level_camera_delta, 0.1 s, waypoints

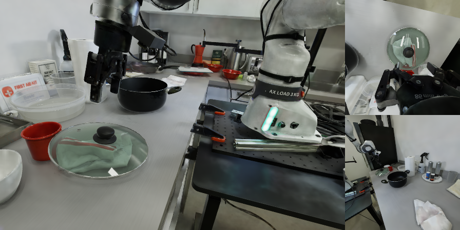R -152 161 393, -18 98 -8, -14 -11 -98, 89. Camera 352, 3 45 89, 100 -7 0

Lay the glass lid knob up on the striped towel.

R501496499499501500500
